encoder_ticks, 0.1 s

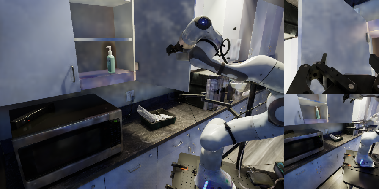R joints -15 -62 3 -127 -44 109 48, 256 -204 902, 41 -79 -46, 89 45 3, 87. Camera 111 872 999, 30 -90 -32, -95 -32 0
1875,1344,2085,600,1551,3291,2597,87

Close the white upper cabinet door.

1884,1254,2029,552,1533,3279,2517,88
